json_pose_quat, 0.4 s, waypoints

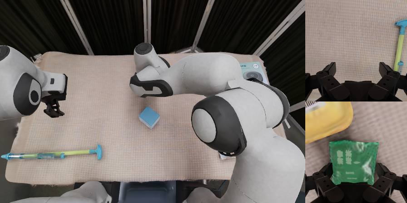R 570 41 7, -1 -2 -100, -34 -94 2, 85. L 372 379 200, -1 0 -100, -99 -16 1, 85. Camera 150 -5 853, 37 1 -93, 6 -100 1
{"right": {"position": [0.570, 0.041, 0.007], "rotation": [0.011, 0.985, -0.170, -0.003], "gripper": 0.085}, "left": {"position": [0.372, 0.379, 0.200], "rotation": [0.003, 0.762, -0.648, -0.002], "gripper": 0.085}}

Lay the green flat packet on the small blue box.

{"right": {"position": [0.568, 0.043, 0.007], "rotation": [-0.001, 0.986, -0.170, -0.001]}, "left": {"rotation": [0.000, 0.759, -0.651, -0.002]}}
